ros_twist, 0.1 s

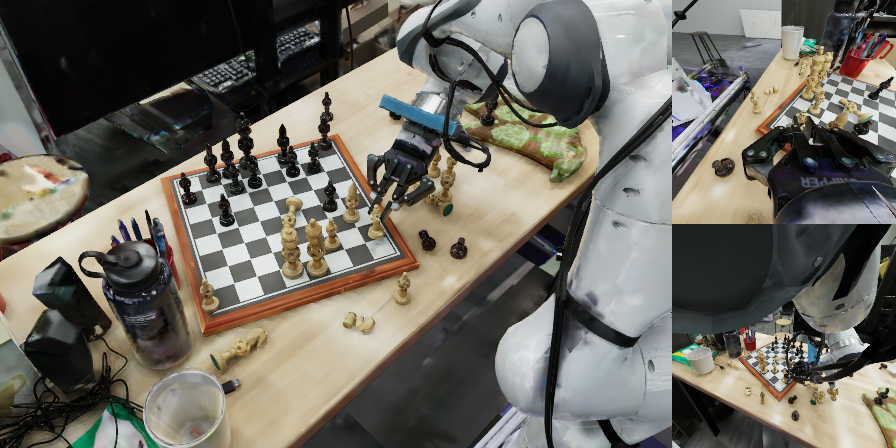R 432 -93 73, -19 85 -49, 98 21 0, 20. Camera -16 432 798, 49 -46 -74, -69 -73 0

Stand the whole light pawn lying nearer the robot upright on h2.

twist: {linear: {x: -0.001, y: -0.002, z: -0.005}, angular: {x: 0.00, y: 0.00, z: 0.00}}
gripper: {position: 0.000}
